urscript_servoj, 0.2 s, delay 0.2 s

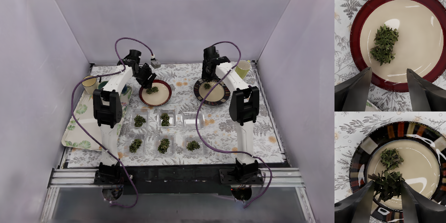R joints 15 131 119 -45 13 18, 539 -195 112, 58 -9 -81, -13 -99 1, 35. L joints -11 128 115 -48 24 39, 505 156 111, 35 -49 -80, -83 -56 -2, 48. Camera -183 28 944, 51 2 -86, 0 -100 -2
servoj([0.2548, 2.2802, 2.0767, -0.7802, 0.2268, 0.3181]) # right
rq_move(146) # right
servoj([-0.1979, 2.2303, 1.9998, -0.8404, 0.4181, 0.6840]) # left
rq_move(107) # left

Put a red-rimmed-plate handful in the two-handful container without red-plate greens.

servoj([0.2671, 2.2777, 2.1563, -0.8745, 0.1478, 0.2238]) # right
rq_move(157) # right
servoj([-0.1828, 2.3662, 2.1315, -0.8956, 0.4793, 0.7542]) # left
rq_move(109) # left
